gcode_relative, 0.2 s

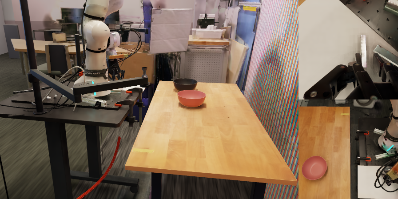R 43 223 91, 36 -34 -87, -70 -72 -1, 22. Camera 569 -1275 553, -20 92 -34, 98 21 0

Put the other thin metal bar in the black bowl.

G91 G1 X0.0 Y0.0 Z0.4 A0.0 B0.0 C0.0 S22.4
